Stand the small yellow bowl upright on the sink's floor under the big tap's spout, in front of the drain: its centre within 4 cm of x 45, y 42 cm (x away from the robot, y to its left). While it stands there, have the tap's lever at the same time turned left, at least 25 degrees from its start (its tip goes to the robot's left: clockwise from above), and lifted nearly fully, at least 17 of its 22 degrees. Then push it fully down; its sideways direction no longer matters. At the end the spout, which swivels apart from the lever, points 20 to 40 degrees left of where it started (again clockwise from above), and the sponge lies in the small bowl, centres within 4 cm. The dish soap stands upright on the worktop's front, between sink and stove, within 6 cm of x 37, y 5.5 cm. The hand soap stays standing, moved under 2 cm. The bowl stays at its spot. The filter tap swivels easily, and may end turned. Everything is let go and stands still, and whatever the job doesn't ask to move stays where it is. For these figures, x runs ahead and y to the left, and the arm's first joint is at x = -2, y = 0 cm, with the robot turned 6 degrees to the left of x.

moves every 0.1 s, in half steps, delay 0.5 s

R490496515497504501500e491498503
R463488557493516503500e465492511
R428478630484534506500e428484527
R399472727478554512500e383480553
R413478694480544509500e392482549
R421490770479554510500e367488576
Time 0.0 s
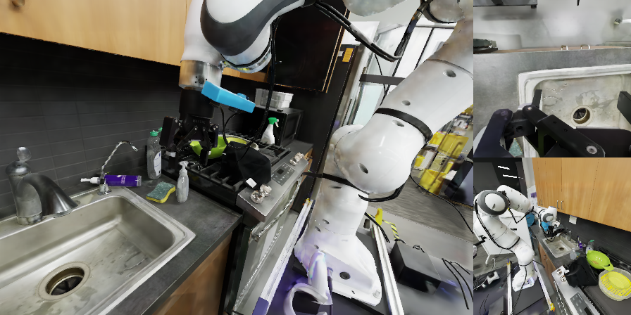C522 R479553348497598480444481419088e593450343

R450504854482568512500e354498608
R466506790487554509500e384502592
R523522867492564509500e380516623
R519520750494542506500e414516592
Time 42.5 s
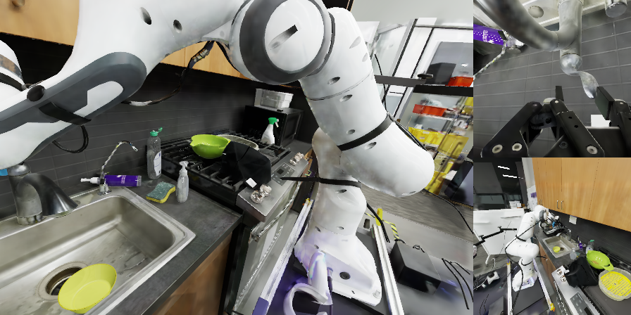C522 R374558350460566564416503445044e511482336

R599538528471478482500
R588546526474478485500
R574560522477480488500
R561570516480480490500
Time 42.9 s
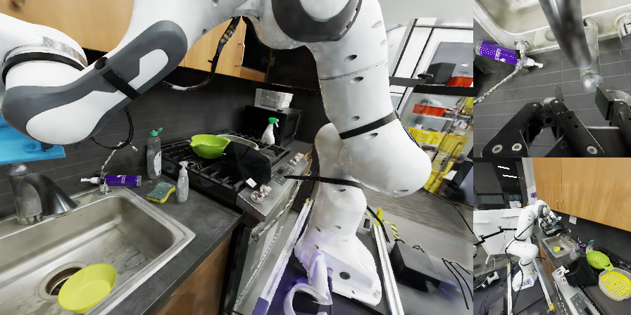C522 R385561356462577551422503438044e520470343

R548570510485480490500
R526552474489486495500
R506532442491490496500
R491518425491494499500
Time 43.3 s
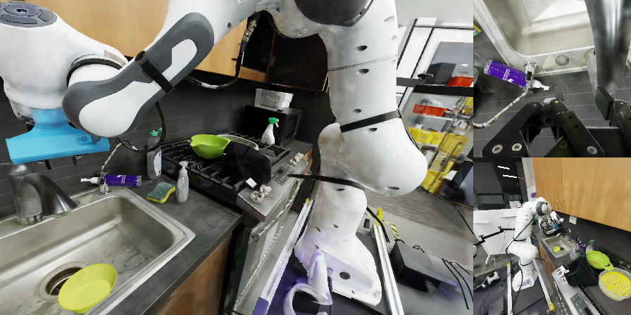C522 R399569361466587536430502429044e527463350

R473510416493496500500
R462506416
R453504417
R457506437497506501500
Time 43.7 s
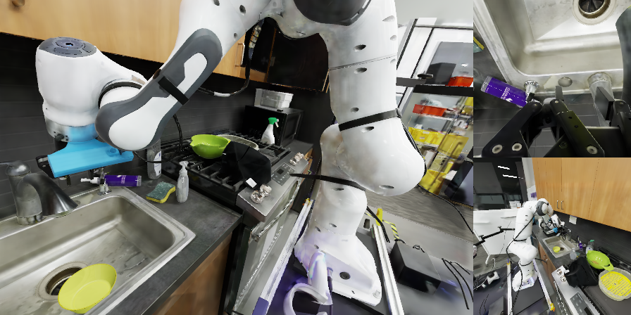C522 R405578361467590530436502424044e527463352

R455506447497506501500
R456506457497506501500
R457506463496506500500
R461506465496508500500
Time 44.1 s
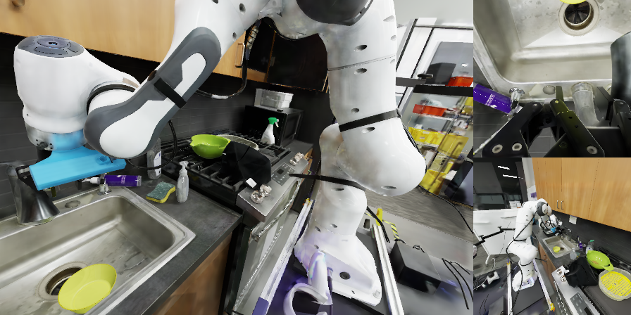C522 R403579348466590527439501420044e526464349

R463504469496508500500
R466504471496506500500
R470504473496506500500
R471504474496506500500
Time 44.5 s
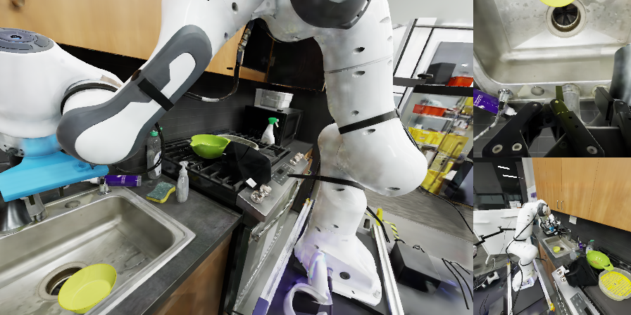C522 R400579342466590527440501420044e524466347

R471504474497506501500
R472504477497506501500
R476504482497506501500
R480504487496506500500
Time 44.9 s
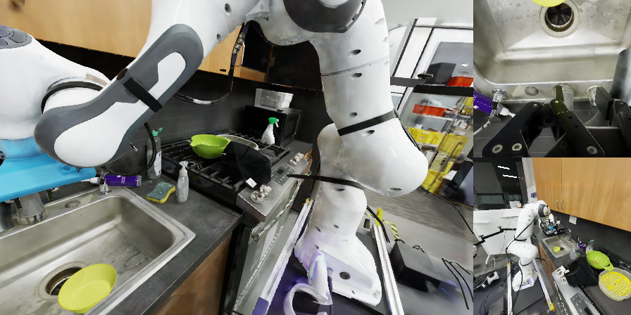C522 R396579338466590527439501421044e521468346

R483504494496506500500
R484504495496506500500
R484504495496506500500
R484504495496506500500
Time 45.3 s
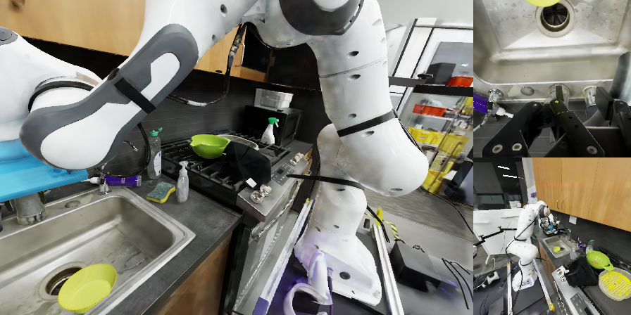C522 R395579335466590527439501420044e520469345

R486504496497506501500
R489502498
R493502500
hold
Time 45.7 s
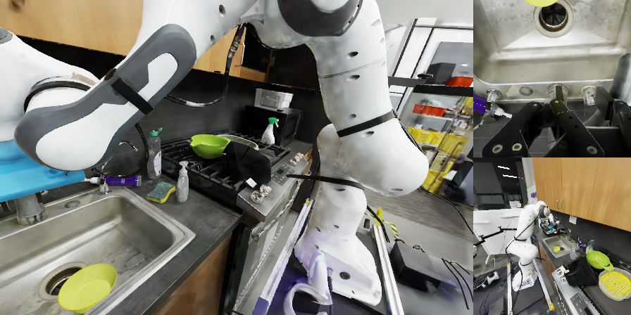C522 R394579335466590527439501421044e519470344

hold
hold
R503498502
R503498502
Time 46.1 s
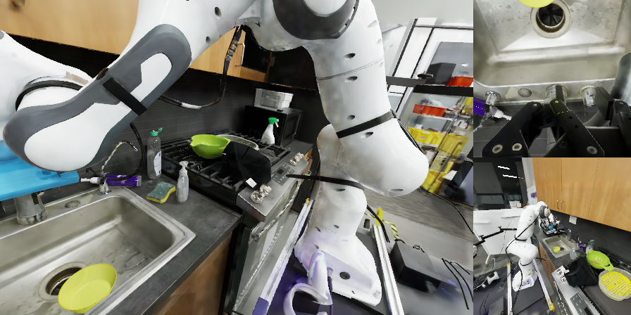C522 R393580334467591527437500422044e518471344

R503498502
R503498502
R503498502
R503498502
R503498502
R503498502
R503498502
R503498502
R503498502
R503498502
R503498502
R507502514500504500500e503496502
R519512548499518497500e505494508
R537526598499538497500e505492515
R561542649500560496500e508490524
R587550690499580497500e511486531
R613554713501592498500e513484535
R634550720503600499500e518480535
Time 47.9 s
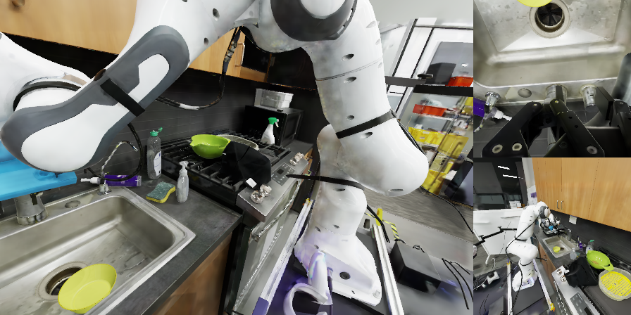C522 R392580335467591527436500423044e518472345

R649544708504602500500e520480535
R654534685505600503500e522478533
R646526654505590503500e522480529
R626516615505574503500e520482520
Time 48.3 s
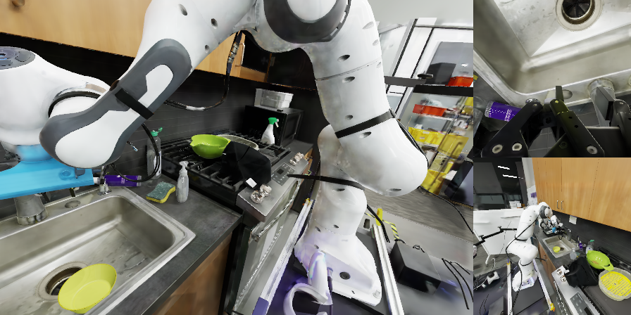C522 R402588362481591538412501452044e518471348

R592508571503552502500e517484514
R555500529502530501500e514488504
R528496501499514502500
R515494491499508502500
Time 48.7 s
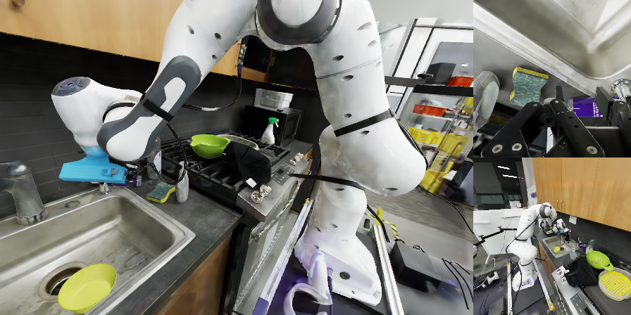C522 R420595392500589545400502496044e519470353

R511494490
R510494492
R508494491
R507494493
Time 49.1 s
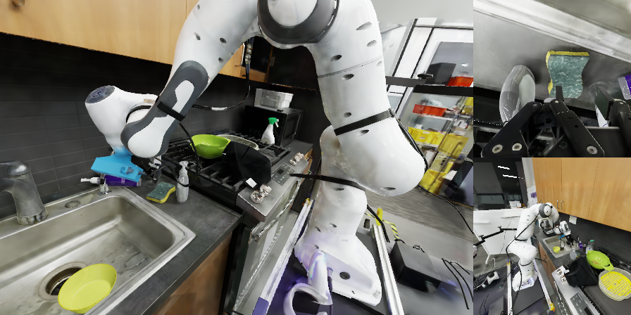C522 R433597405511588546403500523044e520469356

R506496494
R504498498
hold
hold
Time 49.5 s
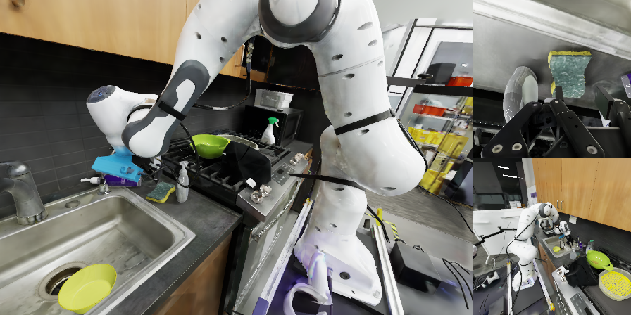C522 R433597404511588546403499524044e521468356

hold
hold
hold
hold
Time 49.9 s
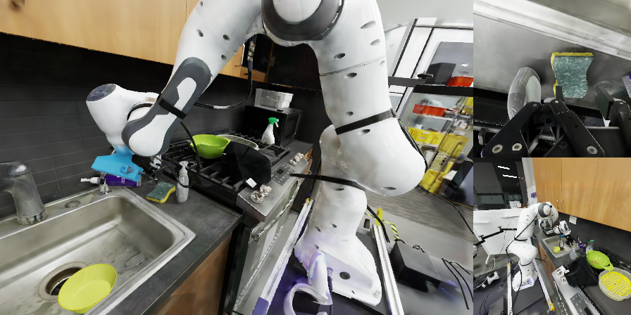C522 R434596403511588546403500525044e521468356

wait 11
R496528514500498496540
R495554530503496492540
R492568538504496491540
R489584547504494491531
R484588551503492492521
R481584552500492496512
R479564544501492498500
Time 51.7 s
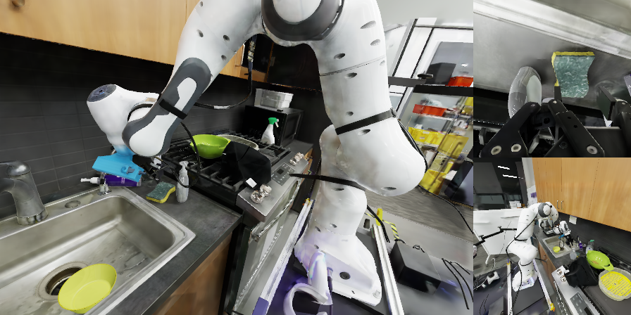C522 R435597404512588546403500525052e521468356

R480554539500492500500
R481544533500492500500
R483540530499492502500
R484538528499492502500
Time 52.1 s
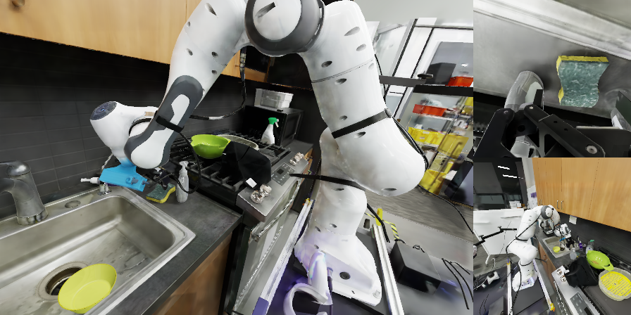C522 R437607409517586547404505526087e515474356

R485534526499492502500
R487530525501492503500
R487528525501492503500
R485528524501492503500
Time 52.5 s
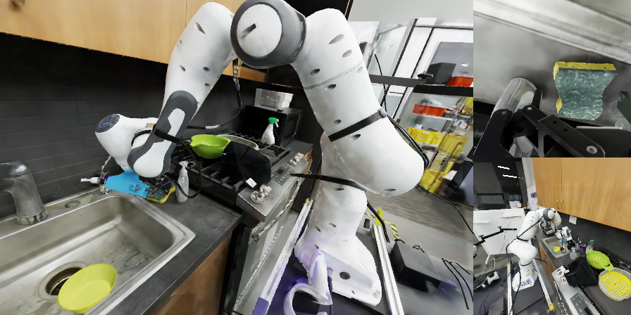C522 R437615413518586548404506526089e511479358

R485528524501492503500
R486524522501492503500
R485520519499492502500
R485514516499492502500
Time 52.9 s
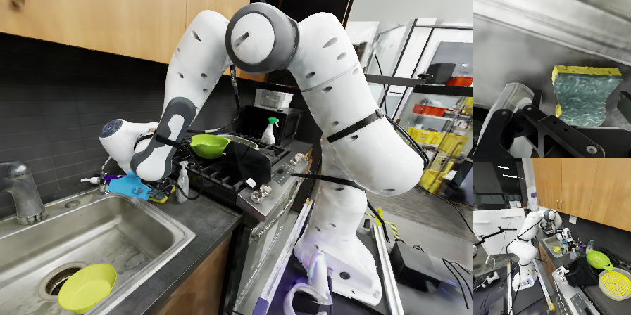C522 R437618415518586547404506526089e509481358

R484512514499492502500
R482510512499492502500
R484510511499492502500
R487510509499494502500
